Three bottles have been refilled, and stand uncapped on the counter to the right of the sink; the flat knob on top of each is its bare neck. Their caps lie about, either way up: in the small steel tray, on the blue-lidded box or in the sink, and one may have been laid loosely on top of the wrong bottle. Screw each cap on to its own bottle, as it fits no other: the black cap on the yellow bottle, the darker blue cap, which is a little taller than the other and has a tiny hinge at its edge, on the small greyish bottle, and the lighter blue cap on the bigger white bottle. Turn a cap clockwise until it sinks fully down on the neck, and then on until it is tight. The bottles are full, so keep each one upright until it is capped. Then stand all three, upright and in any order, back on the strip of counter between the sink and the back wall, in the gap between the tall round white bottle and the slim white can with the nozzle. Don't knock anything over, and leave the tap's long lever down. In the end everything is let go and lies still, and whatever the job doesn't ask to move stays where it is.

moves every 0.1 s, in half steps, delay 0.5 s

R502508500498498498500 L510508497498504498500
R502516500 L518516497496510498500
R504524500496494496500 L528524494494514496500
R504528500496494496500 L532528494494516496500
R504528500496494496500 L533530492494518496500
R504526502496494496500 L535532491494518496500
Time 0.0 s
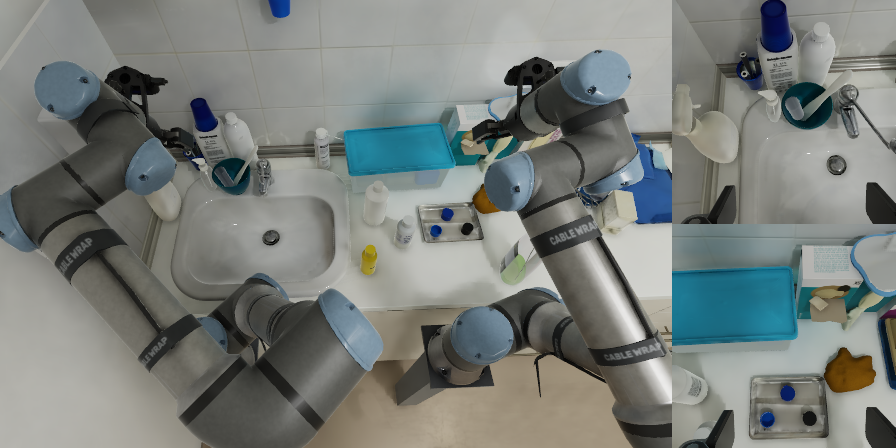C558 R590650403498588548600499504088 L408647396496588548600504501088

R504526502496494498500 L537532491494520494500
R504524502496494498500 L537532491494520494500
R502524500496494498500 L537534491494520494500
R502524500496494498500 L537534491494520494500
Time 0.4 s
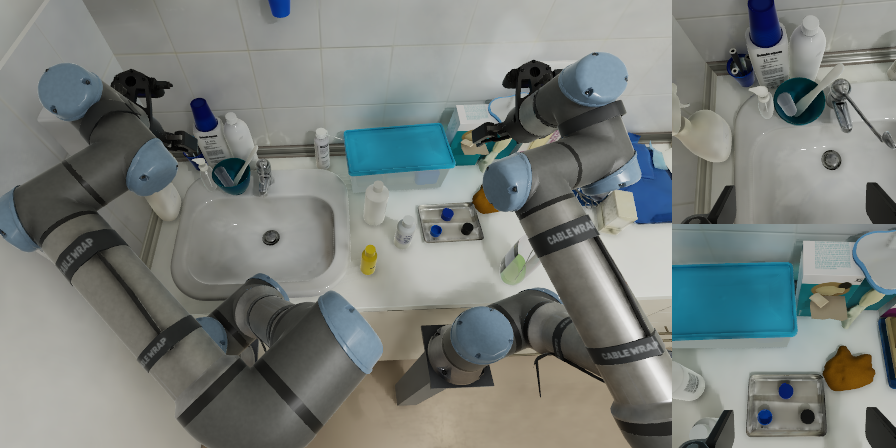C558 R591652403499588547600498507088 L411650396500589546600502496088

R502518500 L531528492496516496500
R502522500496496498493 L531528492496516496500
R504524500496494496493 L533528492496518496500
R504528500496494496493 L535530491496518494500
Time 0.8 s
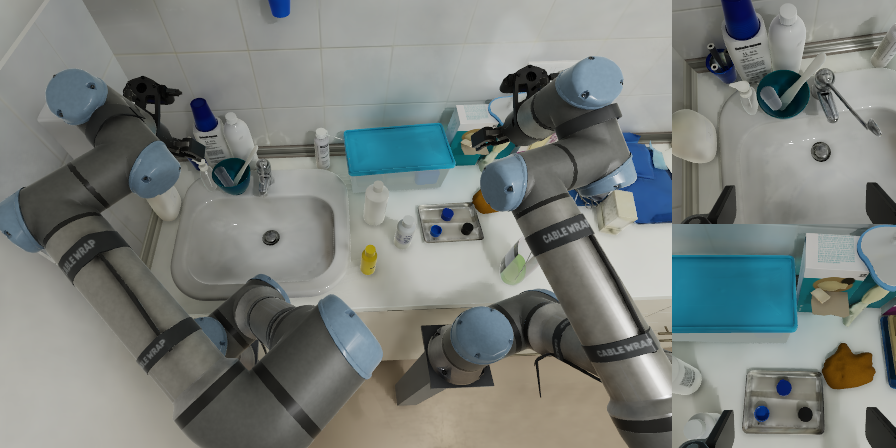C558 R591655403498589545600497509088 L416654395505590544599500488088

R504532500496492496490 L537532491496520494500
R506534502496492496500 L537532491496520494500
R506534502494492496500 L537534491496520494500
R504528502496494496500 L532526494496516494500
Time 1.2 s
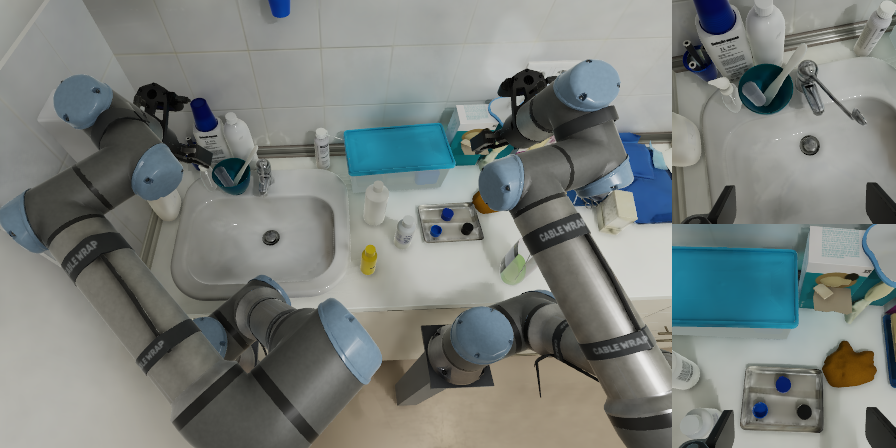C558 R592658403498590544599496511088 L419657394510591541598498481088

R504528500496494496500 L532528494496516494495
R504530500496494496500 L532528494498518494495
R504532500494494496500 L533530492498518494495
R504534500494492496500 L535532491498520494490
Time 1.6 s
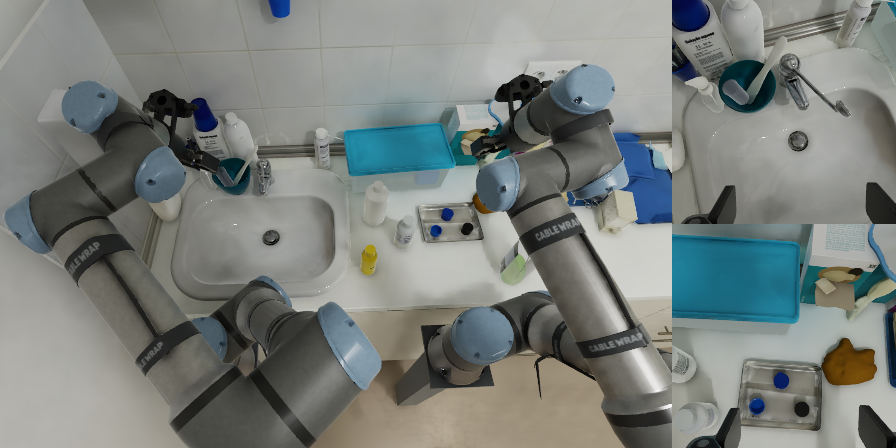C558 R592662403498591542599495514078 L424661393515591539596496473088

R504534500494492496500 L537534491497520492500
R506534500494492496500 L539534491497520492500
R504528502496494498500 L531528492498516494500
R504528502496494498500 L531528492498516494500
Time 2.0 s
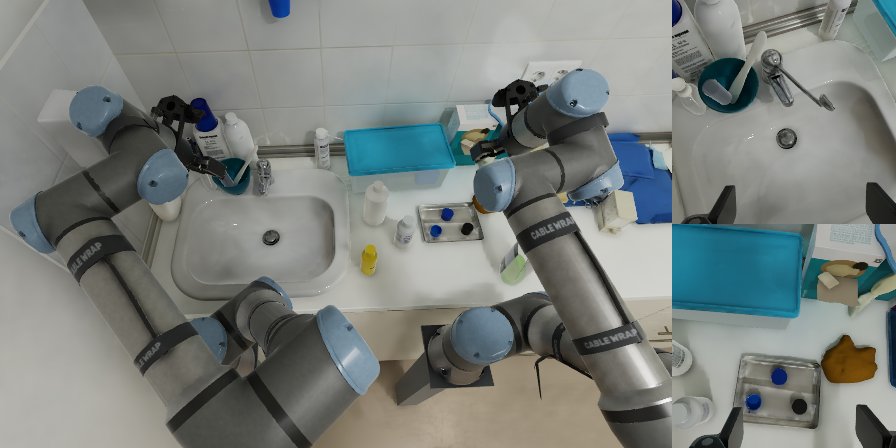C558 R593665403499591541598494517077 L427664392520591536594493467085

R504528502496494498500 L531528492498518494500
R504532500496492496500 L533530492498518494500
R504534500494492496500 L537532491497520492500
R506534500494492496500 L537534491497520492500
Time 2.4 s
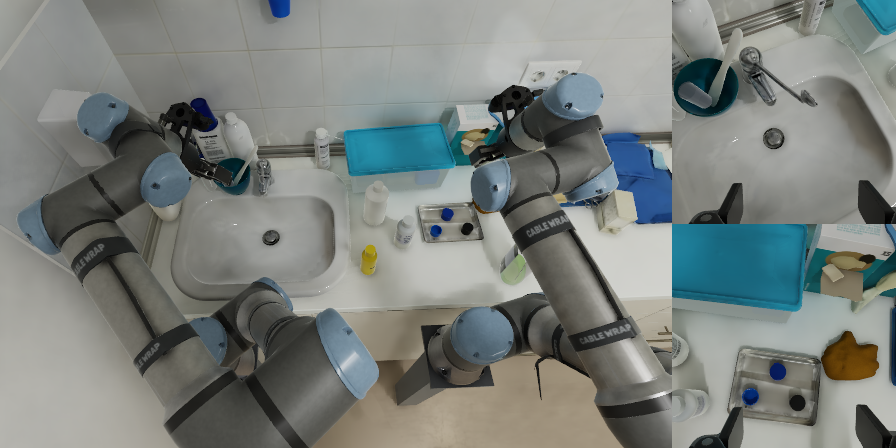C558 R593669403499592538598493520077 L432668391525591534591490459077

R506534500494492496500 L539534491499520492500
R504528500496494498500 L532528494500516494500
R504528500496494498494 L532528494499516492500
R504528500496492498494 L532528494499516492500
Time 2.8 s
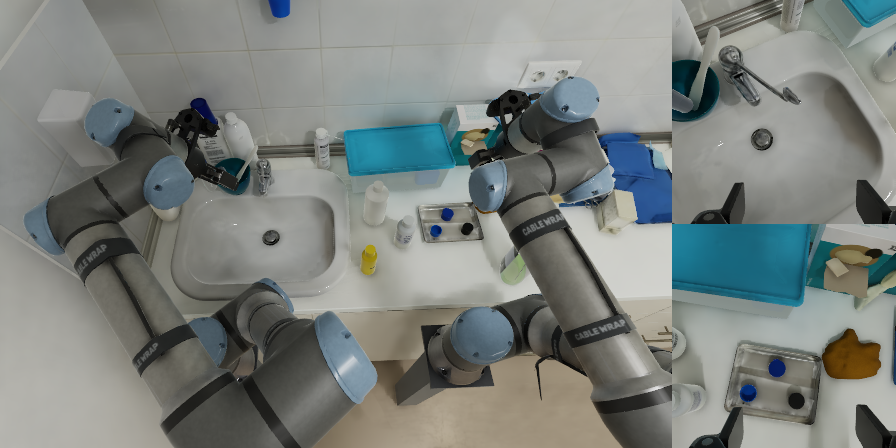C558 R594672403499593536597492523077 L435671390529591531587488453078

R504530500496492496494 L533530492499518492500
R504532500494492496490 L535532491499520492500
R506534502494492496500 L537532491499520492500
R506536502494492496500 L537534491499520492500
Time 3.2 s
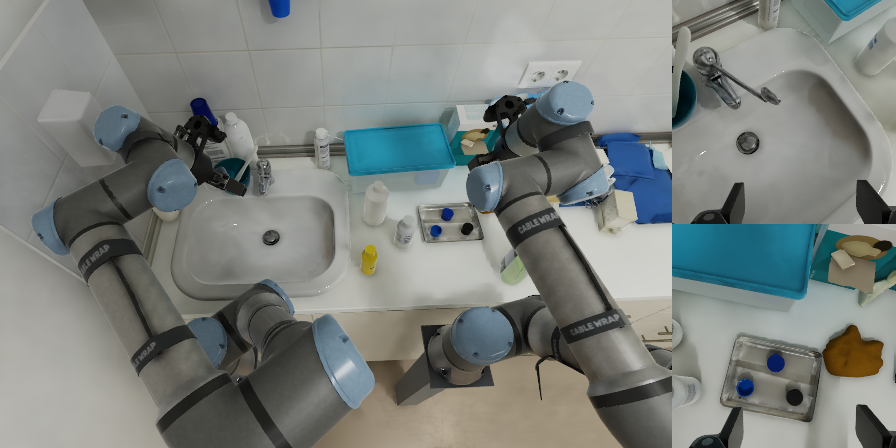C558 R594676403499594534596491526077 L440675389534590528583485447078

R504528502496494498500 L531528492499516492500
R504528500496494498500 L531528492501516492500
R504528500496492498500 L531528492501516492500
R504532500494492498500 L533530492501518492500
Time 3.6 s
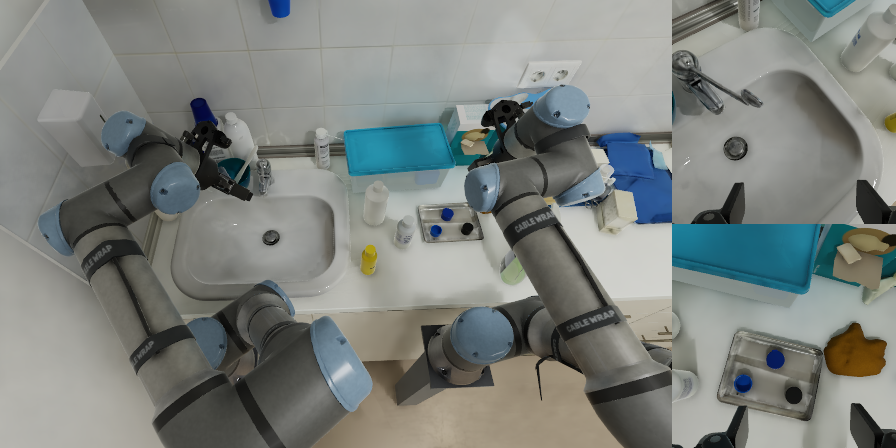C558 R595679403499595532595491529071 L444678388539589525579483441078

R504534500494492498500 L537532491501518490500
R504534500494492498500 L537532491501520490500
R506534500494492496500 L539534491501520490500
R504528500496494498500 L531526492501516492500
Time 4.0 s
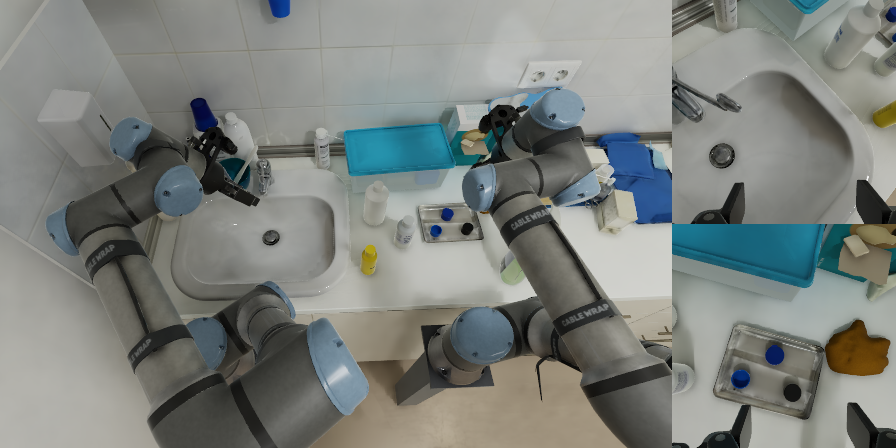C558 R596683403499595530594490532067 L447682387543587523574480435078

R504528500496492498500 L531528492501516492500
R504528500496492498500 L531528492503516492500
R504532500496492498500 L533530492503516490500
R506534500494492496500 L535532491503518490500
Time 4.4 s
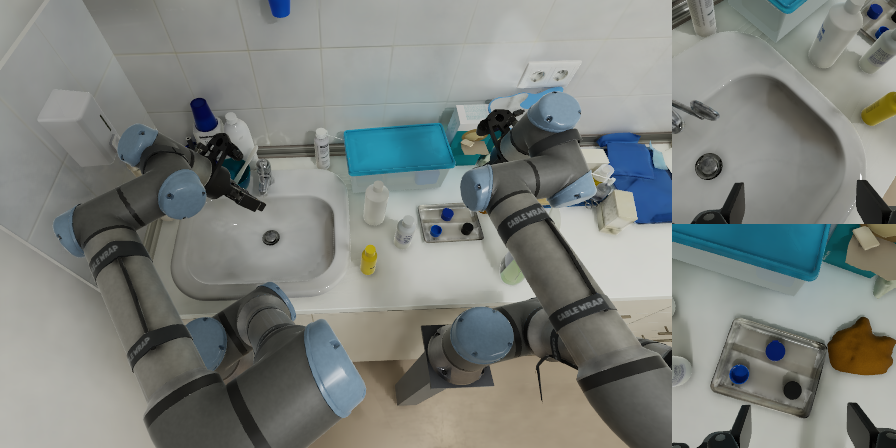C558 R596687403499596528593491536067 L452685386548585520568478430078

R506534500494492496500 L537532491503518490500
R506534500494492496500 L537532491503518490500
R504528502496494498500 L532526494503514492500
R504528502496494498495 L532526494503514492500
